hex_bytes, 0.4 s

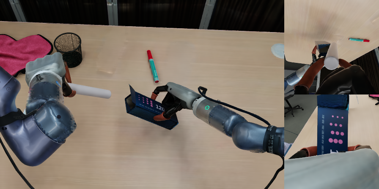R 56 743 419, -86 45 -23, -15 20 97, 52, tips -7 92 124, -17 135 144, -21 86 87, -36 86 75, -51 88 65. L -156 591 391, 55 81 20, -35 1 94, 22, tips 24 93 112, 46 115 136, 40 78 83, 51 81 67, 66 79 55. Camera 861, 2 84 54, 100 -2 0

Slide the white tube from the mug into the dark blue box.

80080080080080080082480080080080080080080080080080080080080080080079B7638917EF7997D7FFF800800800800800800800800800800800800800800800
